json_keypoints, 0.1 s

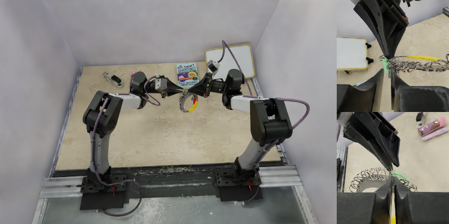R 380 -113 206, 28 96 -3, 89 -27 -37, 2. L 384 -64 200, -11 -99 7, -93 8 -37, 11. Camera -149 13 879, 52 -2 -86, -4 -100 -1
{"right": {"points": [346.8, -227.8, 208.8, 370.7, -109.7, 209.8, 390.1, -115.6, 201.6]}, "left": {"points": [397.6, 55.5, 191.8, 370.1, -62.3, 194.2, 398.4, -64.7, 205.3]}}

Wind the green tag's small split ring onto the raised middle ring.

{"right": {"points": [344.5, -226.7, 209.5, 369.7, -108.9, 210.4, 387.5, -114.4, 203.1]}, "left": {"points": [386.4, 58.1, 215.2, 366.7, -60.7, 203.5, 395.3, -62.6, 214.7]}}
